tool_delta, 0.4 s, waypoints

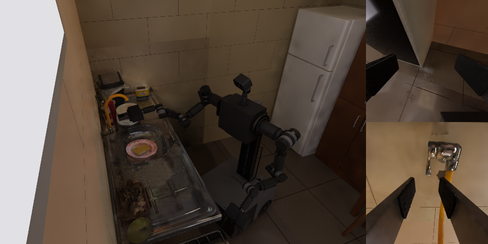R -459 960 1459, -92 10 -37, 37 1 -93, 35. L 288 1461 890, -58 68 -45, -61 0 79, 86. Base. Head -12 30. Camera 1175, 0 56 83, 100 0 0

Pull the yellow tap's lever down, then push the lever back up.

R501500499500500500499 L500500500500500500500 B519499500 E500500
